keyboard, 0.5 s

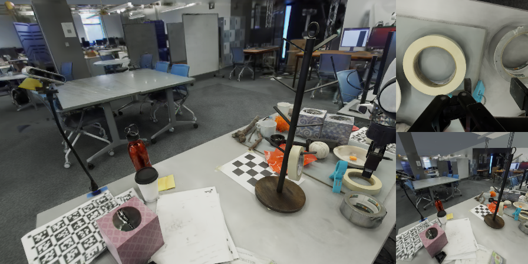R 516 419 491, -1 100 -1, -70 -2 -71, 52. Camera 542, -3 46 89, 100 6 0

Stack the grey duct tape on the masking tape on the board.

> a3 f18 s19 e3 x1
